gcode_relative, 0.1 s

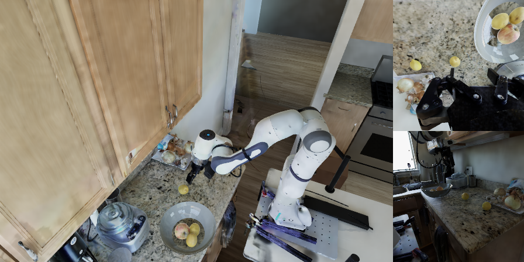R 484 181 250, 21 0 -98, 9 100 3, 81. Camera 114 932 1273, 33 -70 -64, -91 -42 0

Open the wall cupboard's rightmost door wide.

G91 G1 X2.7 Y-4.9 Z26.8 A-0.2 B-3.6 C0.2 S71.8
